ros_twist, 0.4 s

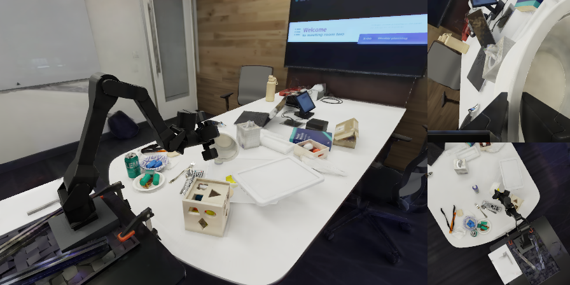R 522 -15 274, 97 10 -23, -14 -53 -83, 6. Camera -58 -579 638, 64 63 -45, 69 -72 -2

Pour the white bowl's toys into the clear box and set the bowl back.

twist: {linear: {x: -0.013, y: -0.010, z: -0.001}, angular: {x: 0.07, y: -0.11, z: 0.00}}
gripper: {position: 0.006}
